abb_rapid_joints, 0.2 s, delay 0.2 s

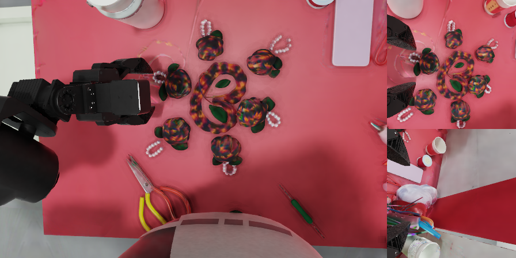R joints 58 -8 -49 -159 -30 44 32, 264 -351 255, 79 18 -59, 23 -97 0, 92. L joints 3 58 -35 -143 -12 58 -58, 237 146 99, 0 -41 -91, -100 -4 2, 56. Camera 282 -24 870, -15 12 -98, -1 -99 -12
T_ROB_R: MoveAbsJ [58.4,-7.8,-49.0,-158.6,-29.6,44.2,31.9], vmax, fine, tool0;
T_ROB_R: g_MoveTo 92.4;
T_ROB_L: MoveAbsJ [2.6,58.3,-34.8,-143.0,-12.1,58.1,-57.9], vmax, fine, tool0;
T_ROB_L: g_MoveTo 56.4;

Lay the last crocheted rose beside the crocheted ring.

T_ROB_L: MoveAbsJ [32.3,74.3,-2.7,-142.0,3.2,40.0,-49.1], vmax, fine, tool0;
T_ROB_L: g_MoveTo 56.7;
